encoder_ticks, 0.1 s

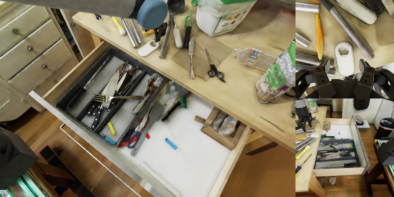R joints -201 -56 86 -120 -90 -6, 678 -111 294, 0 0 -100, -26 -97 0, 60. Camera 241 -459 833, 35 29 -89, 65 -76 0
-234,1405,3030,687,1022,1983,60

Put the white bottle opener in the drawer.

-234,1411,3033,681,1023,1982,60
